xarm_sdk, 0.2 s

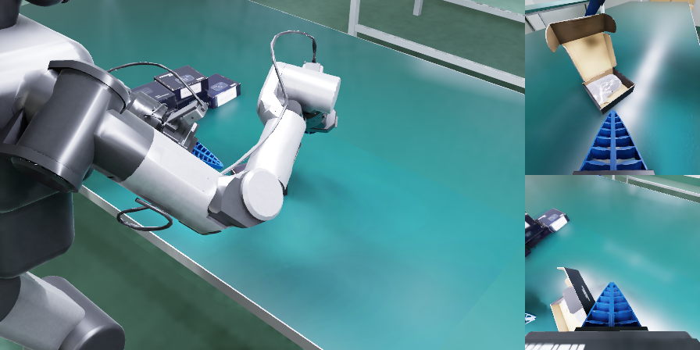R 569 -164 131, 57 36 -74, 53 -85 0, 0. L 417 -29 58, 44 -74 -51, -86 -51 0, 0. Camera -356 -857 878, 60 53 -60, 67 -75 0
right.set_servo_cartesian([569.2, -163.8, 130.8, -179.8, -42.5, 32.2])
right.set_gripper_position(0)
left.set_servo_cartesian([416.9, -29.4, 58.4, -179.8, -59.1, -59.6])
left.set_gripper_position(0)

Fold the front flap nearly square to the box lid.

right.set_servo_cartesian([557.6, -164.4, 121.9, -180.2, -42.1, 32.1])
left.set_servo_cartesian([407.0, -38.7, 50.1, -179.9, -60.1, -59.1])
